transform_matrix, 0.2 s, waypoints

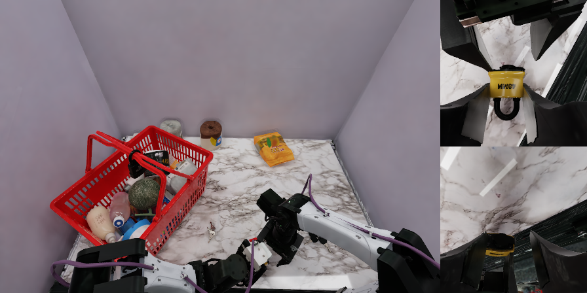R 166 -140 68, -2 -2 -100, -63 -78 3, 64. L 145 -92 68, 51 -77 -39, -84 -54 -1, 44. Camera -79 30 826, 70 1 -72, 2 -100 1
right matrix: 0.777 -0.630 -0.023 0.166 -0.630 -0.776 -0.020 -0.140 -0.006 0.030 -1.000 0.068; gripper: 0.064
left matrix: 0.203 -0.839 0.505 0.145 -0.327 -0.544 -0.772 -0.092 0.923 -0.008 -0.385 0.068; gripper: 0.044

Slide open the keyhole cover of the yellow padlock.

right matrix: 0.769 -0.639 -0.026 0.162 -0.640 -0.768 -0.016 -0.139 -0.010 0.029 -1.000 0.066
left matrix: 0.205 -0.839 0.504 0.146 -0.332 -0.544 -0.771 -0.091 0.921 -0.010 -0.390 0.066; gripper: 0.030
